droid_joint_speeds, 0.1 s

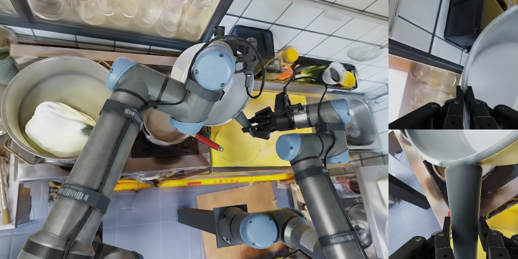R joints -90 -72 -122 -70 127 -56, 371 -276 291, 8 60 -80, 86 -45 -25, 34. L joints -113 -93 -92 -36 82 65, 558 -111 471, 63 -41 -66, -76 -13 -64, 6. Camera 147 190 1036, 26 -32 -91, -9 -95 31

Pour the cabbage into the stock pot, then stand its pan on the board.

[-0.11, -0.06, 0.17, -0.39, -0.09, -0.21, 1.00, -0.06, -0.07, 0.03, -0.05, -0.02, -0.16, 1.00]
